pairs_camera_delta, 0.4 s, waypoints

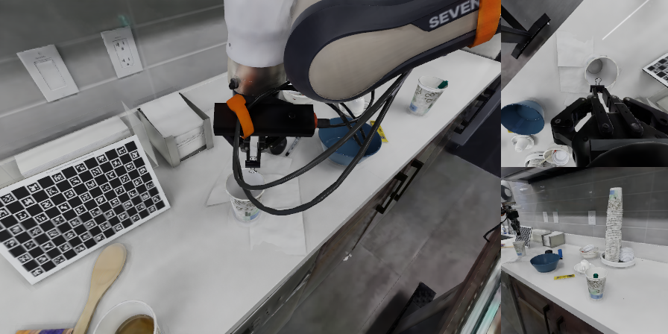R 6 -26 532, -2 62 78, -100 0 -3, 17. Camera 556, 1 -68 -73

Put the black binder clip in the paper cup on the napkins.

position x=-18 y=+25 z=+1 rotation rx=-4.1 ry=+0.8 rz=-0.5 grip=-17
